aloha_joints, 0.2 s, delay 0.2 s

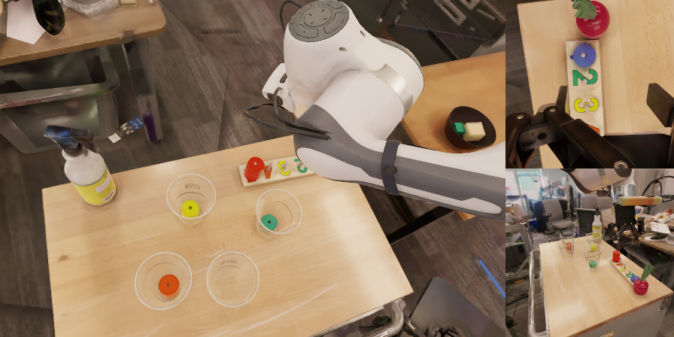R joints -14 30 8 -92 -24 111 -52, 632 -152 142, -16 -31 -94, -85 53 -3, 75. Camera 545 269 704, 21 -43 -87, -70 -69 17
[-0.237, 0.522, 0.139, -1.606, -0.424, 1.939, -0.910, 0.86]

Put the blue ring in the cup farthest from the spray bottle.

[-0.238, 0.726, 0.076, -1.553, -0.505, 2.033, -0.903, 0.85]
